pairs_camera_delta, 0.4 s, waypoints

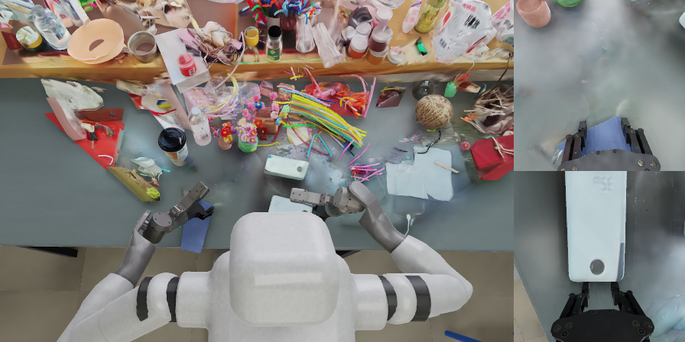R 199 149 1255, -24 26 93, 23 -92 32, 31. L -179 113 1267, 43 -20 88, 74 64 -21, 50. Camera 1256, 1 -32 -95

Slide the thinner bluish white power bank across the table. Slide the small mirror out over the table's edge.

R: position x=-21 y=-8 z=+2 rotation rx=+0.0 ry=-0.7 rz=-2.5 grip=-1 | L: position x=-8 y=+20 z=-8 rotation rx=+0.2 ry=+2.1 rz=+5.7
